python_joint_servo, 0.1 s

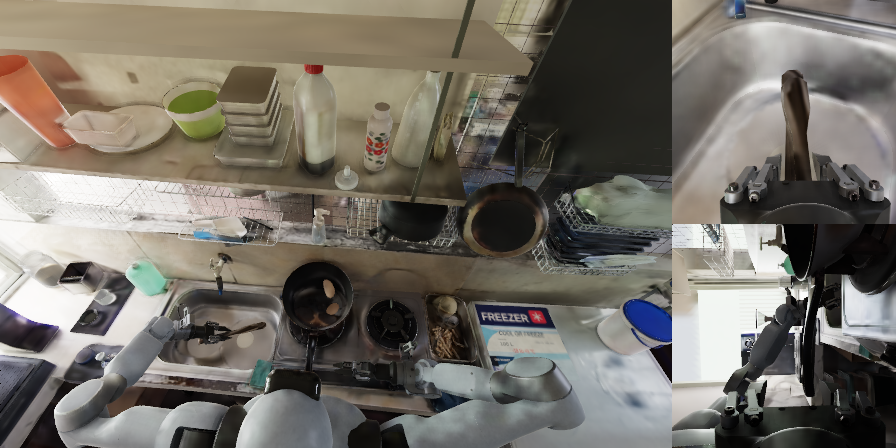R joints -104 -30 20 126 132 -18 -62, 228 -68 392, 1 100 -9, 0 -9 -100, 57. L joints 51 -12 10 -73 -39 -12 55, 406 419 119, 28 -62 -73, -91 -41 -1, 34. Camera -56 -66 1383, 68 4 -73, 8 -100 2
right.servo_j([-1.817, -0.529, 0.353, 2.191, 2.298, -0.312, -1.079])
right.gripper.move(0.057)
left.servo_j([0.882, -0.208, 0.178, -1.276, -0.682, -0.214, 0.960])
left.gripper.move(0.034)

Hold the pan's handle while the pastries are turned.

right.gripper.move(0.058)
left.servo_j([0.862, -0.301, 0.187, -1.179, -0.622, -0.242, 0.970])
left.gripper.move(0.000)
